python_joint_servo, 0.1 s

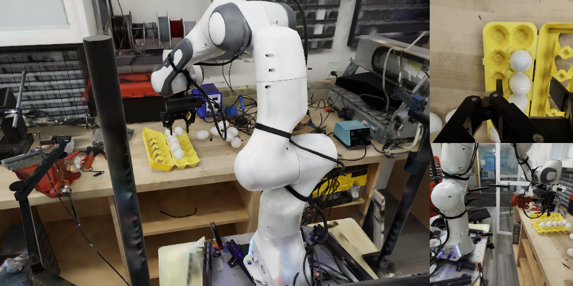R joints 10 17 11 -118 -6 137 18, 565 208 147, 5 0 -100, -11 99 -1, 62. Camera -585 289 772, 84 -17 -51, -20 -98 0
arm.servo_j([0.169, 0.291, 0.195, -2.055, -0.101, 2.397, 0.316])
arm.gripper.move(0.062)

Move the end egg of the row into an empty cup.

arm.servo_j([0.176, 0.380, 0.193, -2.023, -0.109, 2.427, 0.323])
